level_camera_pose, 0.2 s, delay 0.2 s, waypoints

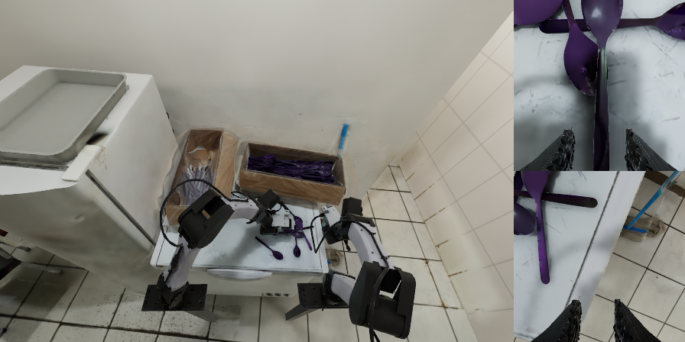R 316 834 332, -5 96 27, 95 -4 32, 24. L 112 902 374, 50 86 -6, -9 -1 -100, 35. Camera 940, 2 79 62, 100 -3 0
R579708333495596527595496532024 L528726344550586494491499400035

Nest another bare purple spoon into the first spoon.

R578708331491597524594500533024 L528726343549587494490498401036
